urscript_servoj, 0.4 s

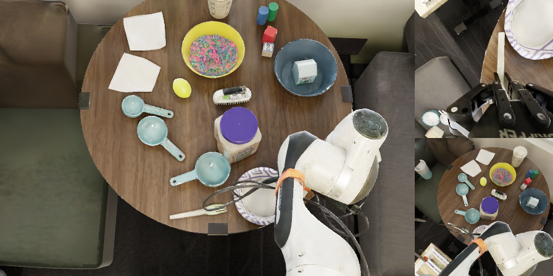R joints -24 -13 3 -134 3 114 12, 416 -147 68, -8 7 -99, 54 84 2, 14. Camera 147 117 1219, 30 1 -95, 4 -100 0
servoj([-0.4131, -0.2315, 0.0525, -2.3307, 0.0454, 1.9954, 0.2143])
rq_move(215)

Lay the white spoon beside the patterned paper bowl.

servoj([-0.4155, -0.1854, 0.0553, -2.3752, 0.0348, 2.0896, 0.2440])
rq_move(255)
